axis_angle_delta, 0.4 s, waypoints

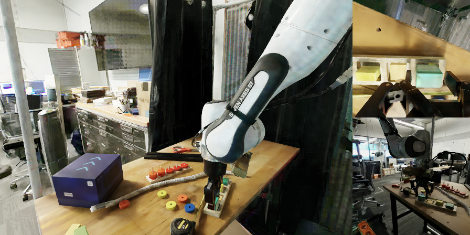R 413 10 34, 0 -1 -100, -34 94 -1, 54. Camera 93 461 471, 71 -65 -25, -68 -73 -5

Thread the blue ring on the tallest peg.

position: 0.5 0.7 2.6; rotation: 0.45 -0.01 0.89 0.5; gripper: 5.3
